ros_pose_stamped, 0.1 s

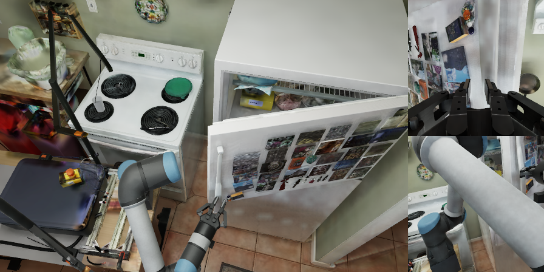R 420 -264 385, 51 86 0, -86 51 1, 22. Camera 326 -713 1481, 4 58 -81, 100 -6 0
pose: {position: {x: 0.4199, y: -0.2639, z: 0.3852}, orientation: {x: -0.348, y: 0.615, z: 0.352, w: 0.613}}
gripper: {position: 0.0222}

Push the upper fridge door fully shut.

pose: {position: {x: 0.4164, y: -0.2377, z: 0.3871}, orientation: {x: -0.355, y: 0.614, z: 0.353, w: 0.610}}
gripper: {position: 0.0224}
